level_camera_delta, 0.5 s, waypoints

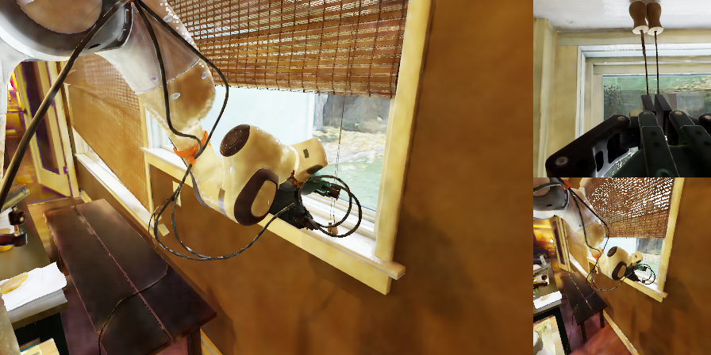R 171 280 736, 67 50 55, -63 -1 77, 5. Camera 636, 1 31 95, 100 -2 0

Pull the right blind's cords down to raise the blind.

R499496500500500500495
